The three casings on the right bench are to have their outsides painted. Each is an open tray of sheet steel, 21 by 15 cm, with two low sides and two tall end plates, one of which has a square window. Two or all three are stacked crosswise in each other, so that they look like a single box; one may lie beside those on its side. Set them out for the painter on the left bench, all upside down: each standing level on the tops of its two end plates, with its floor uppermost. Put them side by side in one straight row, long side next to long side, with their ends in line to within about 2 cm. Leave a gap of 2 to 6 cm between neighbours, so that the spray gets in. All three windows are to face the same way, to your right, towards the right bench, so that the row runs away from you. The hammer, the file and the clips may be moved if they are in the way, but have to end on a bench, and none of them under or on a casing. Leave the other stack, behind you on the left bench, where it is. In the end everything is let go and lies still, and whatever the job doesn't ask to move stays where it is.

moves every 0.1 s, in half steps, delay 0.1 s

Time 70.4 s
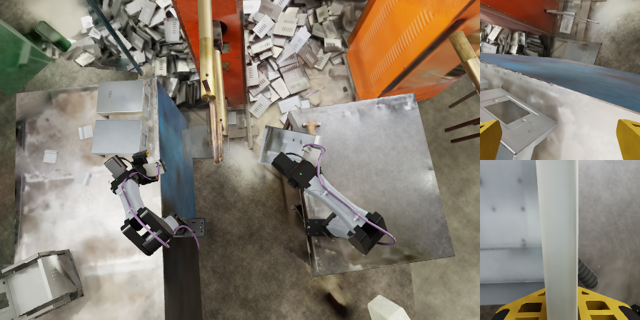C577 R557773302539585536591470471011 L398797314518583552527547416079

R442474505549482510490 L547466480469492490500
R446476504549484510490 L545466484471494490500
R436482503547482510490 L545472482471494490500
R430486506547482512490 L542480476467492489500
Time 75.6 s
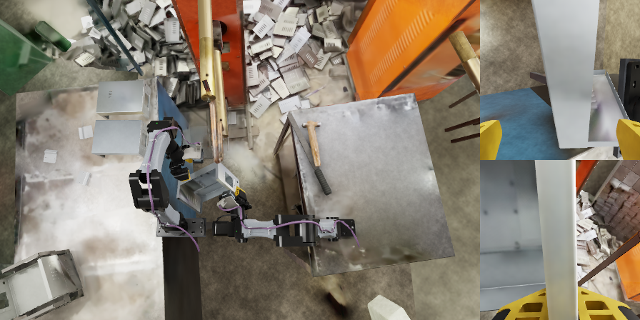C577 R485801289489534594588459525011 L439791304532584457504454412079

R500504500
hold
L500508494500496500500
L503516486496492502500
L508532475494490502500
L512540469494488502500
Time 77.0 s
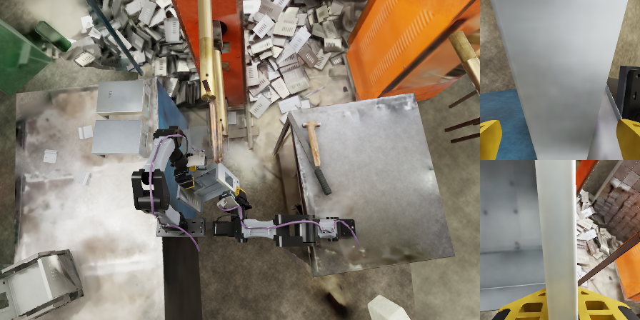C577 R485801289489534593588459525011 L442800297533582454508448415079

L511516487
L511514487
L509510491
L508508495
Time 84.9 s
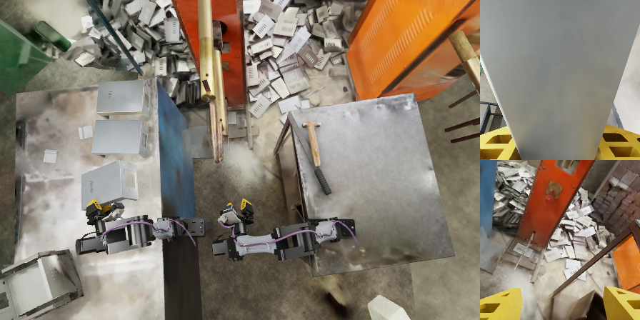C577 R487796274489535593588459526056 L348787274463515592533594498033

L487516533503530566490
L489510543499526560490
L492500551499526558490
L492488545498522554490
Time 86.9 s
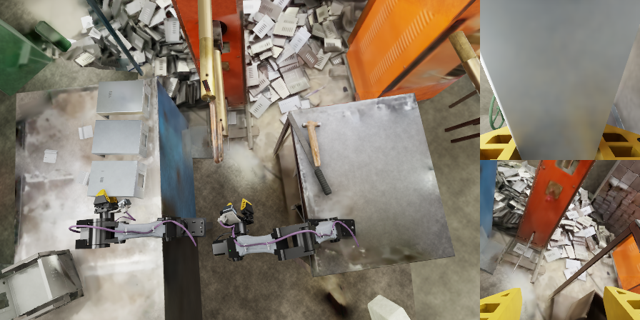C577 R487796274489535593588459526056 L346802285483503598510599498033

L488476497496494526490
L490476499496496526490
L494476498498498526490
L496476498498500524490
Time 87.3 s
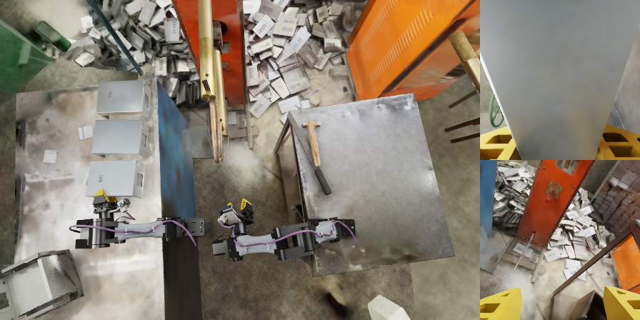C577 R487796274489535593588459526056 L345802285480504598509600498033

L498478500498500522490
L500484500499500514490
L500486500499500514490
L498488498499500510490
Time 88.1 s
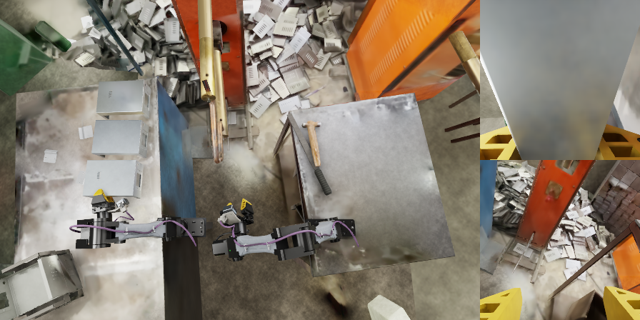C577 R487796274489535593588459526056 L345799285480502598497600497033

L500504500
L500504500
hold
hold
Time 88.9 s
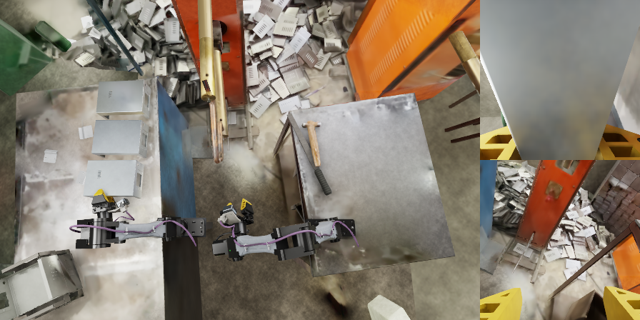C577 R487796274489535593588459526056 L345800285480503598499600497033

L498514498
L500522498
L498528496
L498530496
L498534496
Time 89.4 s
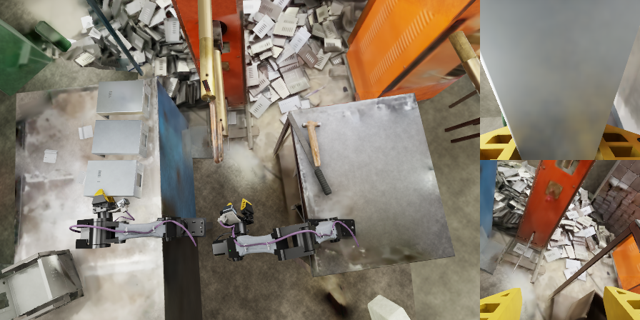C577 R487796274489535593588459526056 L345800285480503598499600497033

L498534496
L498530496
L498528496
L498524496
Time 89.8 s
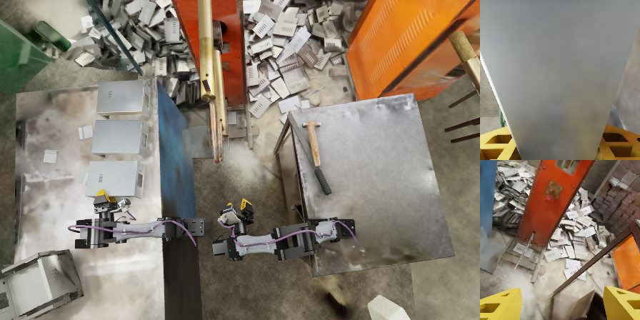C577 R487796274489535593588459526056 L345803285480503598500600497033

L500522496
L500520496
L500520496
L500520496
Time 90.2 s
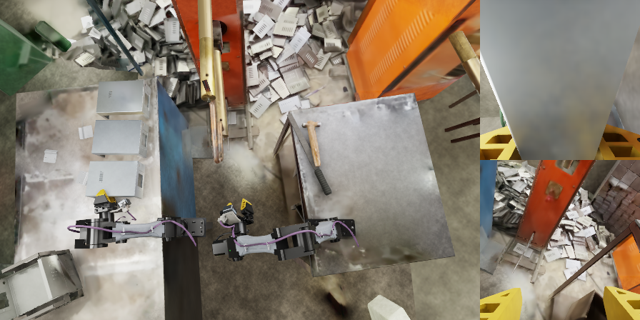C577 R487796274489535593588459526056 L345804285480503598499600497033

L500520496
L502516498
L504514500
L504514500
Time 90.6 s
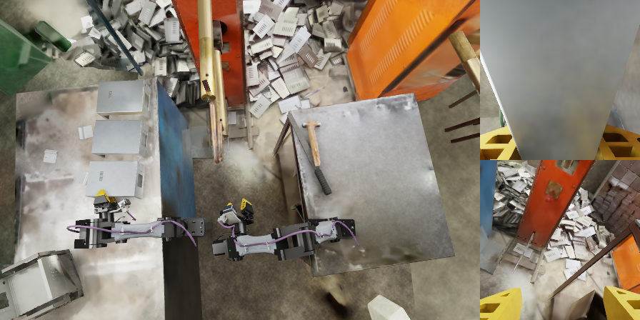C577 R487796274489535593588459526056 L345804285481502598500600498033

L504514500
L504514500
L504514500
L504514500498498502540
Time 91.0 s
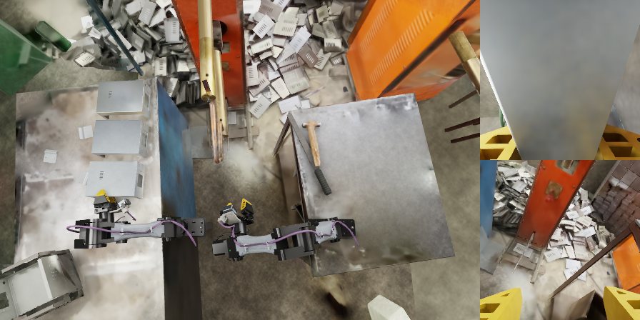C577 R487796274489535593588459526056 L345804285481502598500600498033

L504514500496498502540
L505512490498496500534
L506506479500496494500
L507500463501490490500
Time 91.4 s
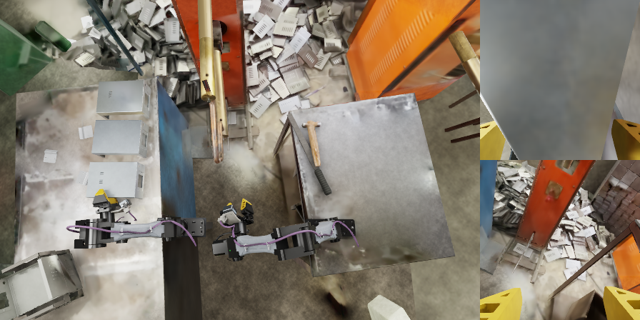C577 R487796274489535593588459526056 L345805285481502598493600496072

L508496449503486488500
L509490435503480490500
L508484427503476492500
L508474427503474492500
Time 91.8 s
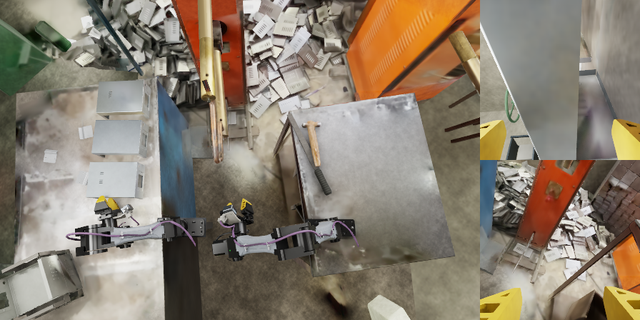C577 R487796274489535593588459526056 L346807277473502596495600496073

L507464437502476494500
L504460450502480496500
L505464461502484496500
L505460465503484492500
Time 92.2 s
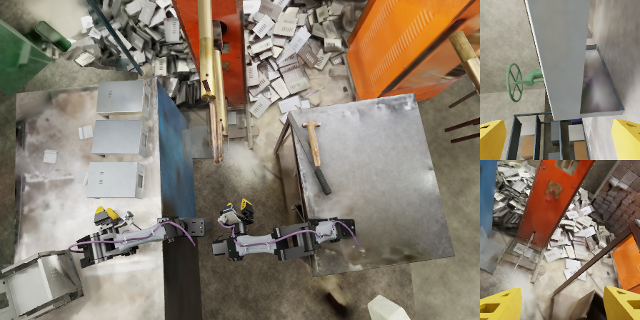C577 R487796274489535593588459526056 L346803267460502592494600495073

L507448465505484490500
L504452476505488490500
L503468486505492488500
L504488496507496483500
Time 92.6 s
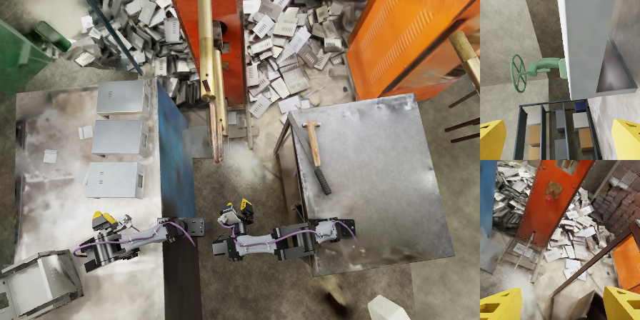C577 R487796274489535593588459526056 L346798262454502589490599493073

L506494498509498481500
L504492498507498485500
L504490498505498488500
L504490498505498490500
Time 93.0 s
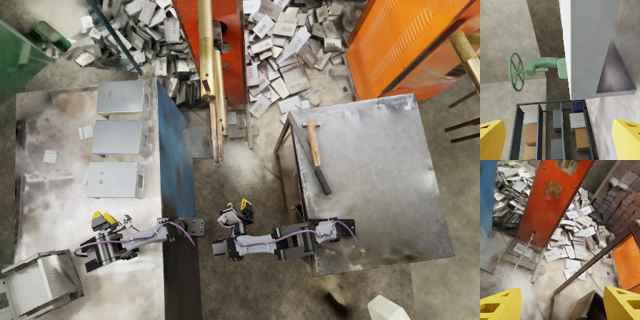C577 R487796274489535593588459526056 L347797262454502589494600494073

L502496498503498492500
L500502498504498494500
hold
hold
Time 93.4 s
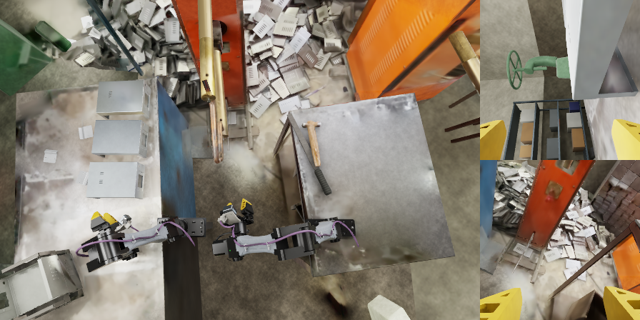C577 R487796274489535593588459526056 L347796262454502589498600496073

hold
hold
L500504498
L500506500
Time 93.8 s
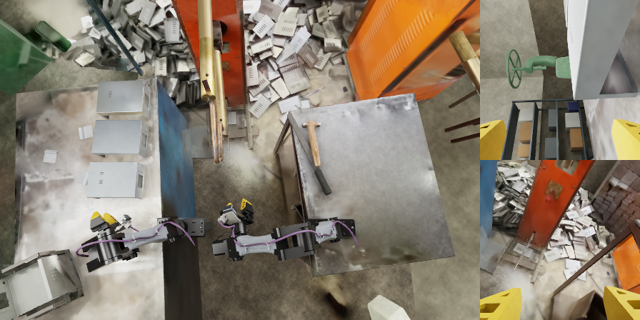C577 R487796274489535593588459526056 L347796262454502589498600497073

L500506500
hold
hold
hold
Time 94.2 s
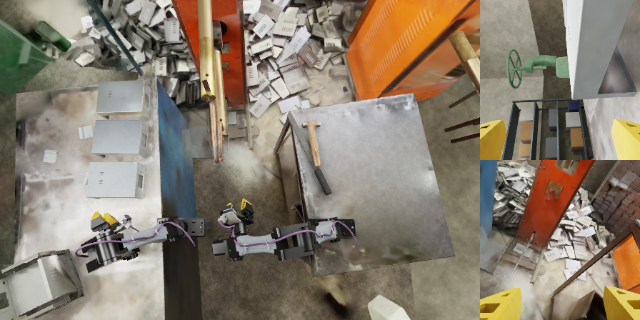C577 R487796274489535593588459526056 L347796261454502589498600497073

hold
hold
hold
hold
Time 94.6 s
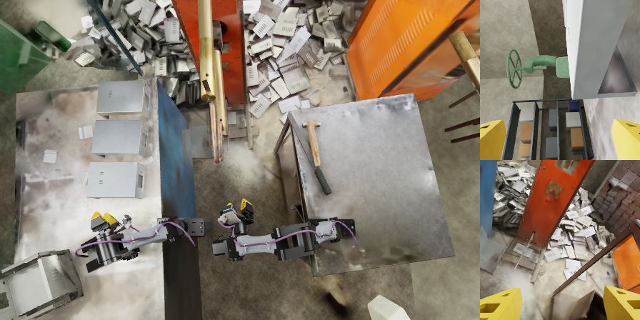C577 R487796274489535593588459526056 L347796261454502589498600497073

hold
hold
hold
hold
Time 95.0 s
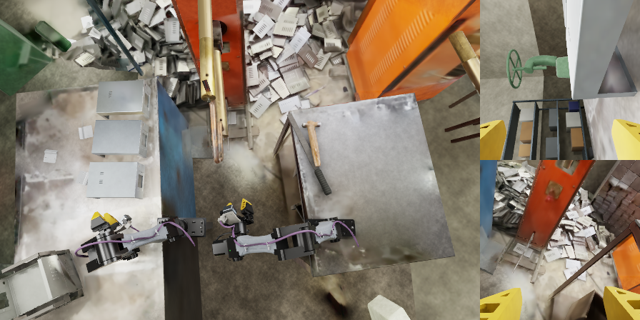C577 R487796274489535593588459526056 L347796261454502589498600497073

hold
hold
hold
hold
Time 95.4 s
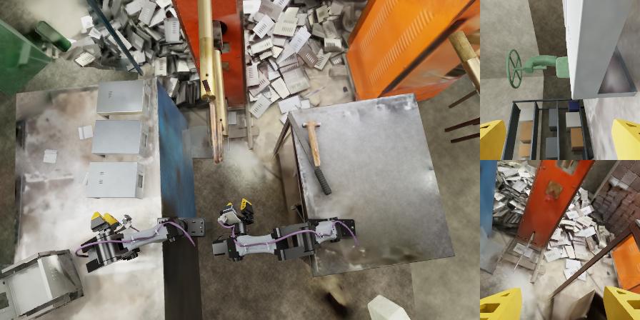C577 R487796274489535593588459526056 L347796261454502589498600497073

done
